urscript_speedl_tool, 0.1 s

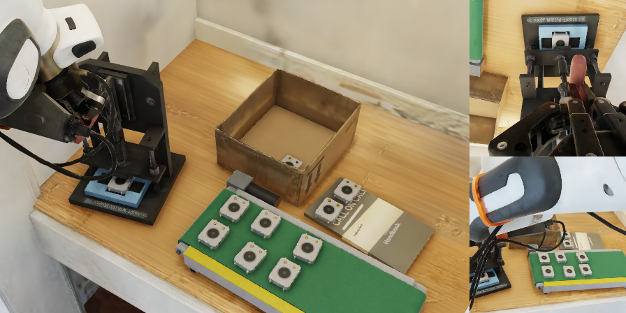R -238 635 659, 10 95 31, -95 0 31, 8. Camera 899, 0 74 67, 100 0 0

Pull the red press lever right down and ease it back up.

speedl(in_tool([-0.006, 0.001, 0.035, 0.00, 0.00, 0.00]), a=5)
rq_move(228)
